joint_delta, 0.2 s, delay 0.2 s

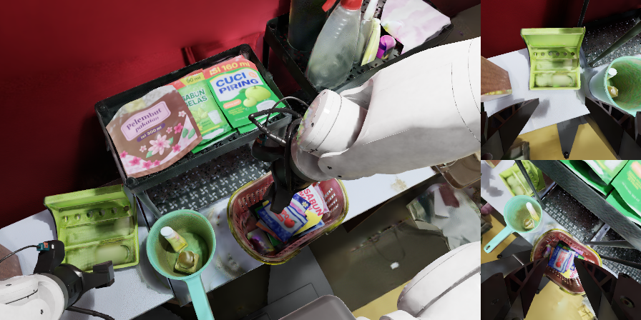R joints -110 60 98 -141 129 21 -7, 280 -161 277, 21 18 -96, 67 -74 1, 45. L joints 130 57 -86 -137 -136 -8 18, 305 236 180, 33 -9 -94, -26 -96 0, 89. Camera 102 -2 907, 36 -17 -92, -42 -91 0

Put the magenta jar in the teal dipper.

R759449206563100508862501 L500500500500500500500501
